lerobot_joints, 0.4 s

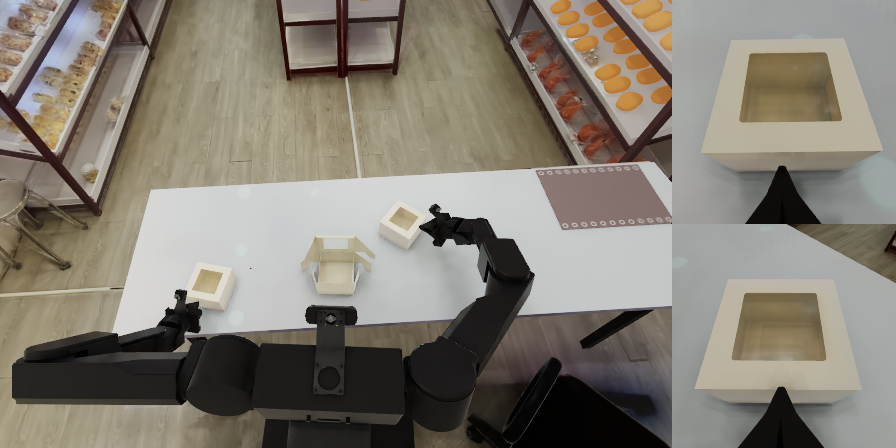R joints -67 37 93 -35 -58 51 -8, 600 -276 85, 45 69 -57, 84 -55 0, 0. L joints -18 -86 -40 108 79 17 19, 295 444 73, 81 -11 -58, -14 -99 -1, 0. Camera -176 -31 1240, 56 4 -83, 4 -100 -2
{"right_j1.pos": -66.7, "right_j2.pos": 37.1, "right_j3.pos": 93.2, "right_j4.pos": -35.2, "right_j5.pos": -57.8, "right_j6.pos": 50.9, "right_j7.pos": -7.9, "right_grip.pos": 0, "left_j1.pos": -17.6, "left_j2.pos": -85.6, "left_j3.pos": -40.4, "left_j4.pos": 108.3, "left_j5.pos": 79.0, "left_j6.pos": 17.0, "left_j7.pos": 18.9, "left_grip.pos": 0}

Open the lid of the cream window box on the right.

{"right_j1.pos": -67.0, "right_j2.pos": 38.1, "right_j3.pos": 92.8, "right_j4.pos": -37.6, "right_j5.pos": -58.7, "right_j6.pos": 49.6, "right_j7.pos": -6.6, "right_grip.pos": 0, "left_j1.pos": -16.8, "left_j2.pos": -86.3, "left_j3.pos": -39.5, "left_j4.pos": 109.5, "left_j5.pos": 79.6, "left_j6.pos": 16.9, "left_j7.pos": 18.7, "left_grip.pos": 0}
